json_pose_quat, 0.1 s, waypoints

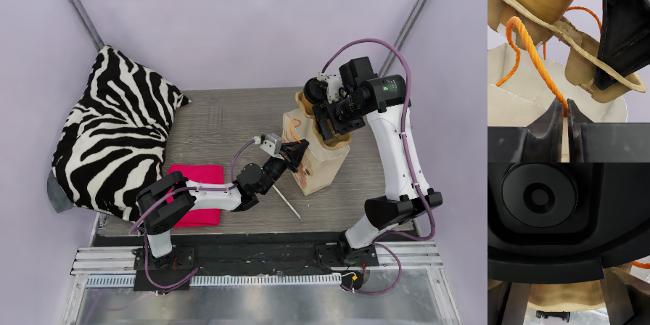R 284 -231 317, 40 18 -90, 39 -92 -1, 63. L 272 -153 289, 68 -65 34, -74 -59 34, 4. Camera -170 9 952, 50 2 -87, -1 -100 -3
{"right": {"position": [0.284, -0.231, 0.317], "rotation": [0.049, -0.955, -0.191, -0.221], "gripper": 0.063}, "left": {"position": [0.272, -0.153, 0.289], "rotation": [0.439, 0.563, -0.114, 0.691], "gripper": 0.004}}

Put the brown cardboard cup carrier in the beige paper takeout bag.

{"right": {"position": [0.286, -0.230, 0.266], "rotation": [0.028, -0.972, -0.190, -0.138], "gripper": 0.087}, "left": {"rotation": [0.435, 0.565, -0.115, 0.692], "gripper": 0.000}}
